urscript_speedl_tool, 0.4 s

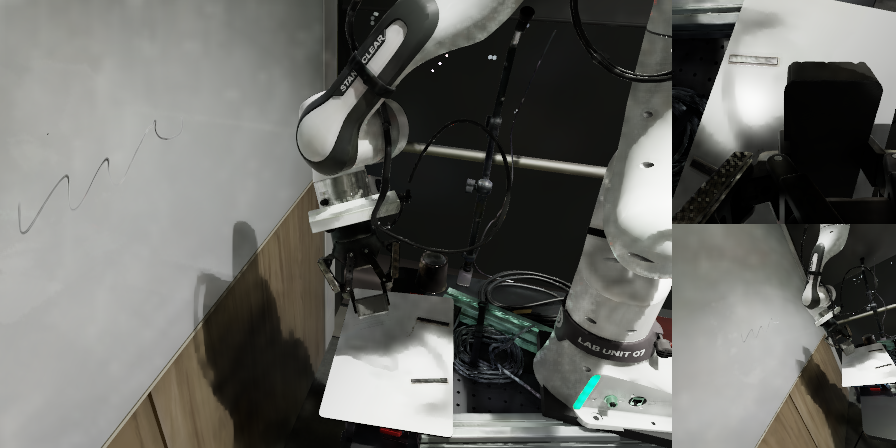R 58 539 585, 24 86 -46, -97 21 -12, 49. Camera 683, 0 55 84, 100 0 0

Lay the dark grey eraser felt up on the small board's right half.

speedl(in_tool([-0.051, -0.017, 0.020, -0.15, -0.65, 0.30]), a=5)
rq_move(229)
